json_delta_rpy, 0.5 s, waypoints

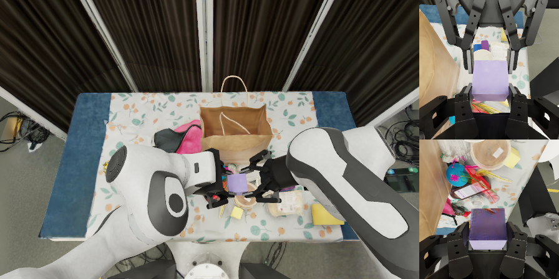R 347 -114 230, -9 68 -73, -99 -13 0, 52. L 341 -65 235, 7 -63 -77, -99 -12 1, 45. Camera 206 -37 874, 38 4 -92, 4 -100 -3

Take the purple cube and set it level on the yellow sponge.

{"right": {"rotation": {"roll": 0.0, "pitch": 0.1, "yaw": -0.1}, "grip": 0.30}, "left": {"position": {"x": 0.1, "y": 0.6, "z": -0.3}, "rotation": {"roll": 0.0, "pitch": -0.1, "yaw": 0.0}, "grip": 0.87}}
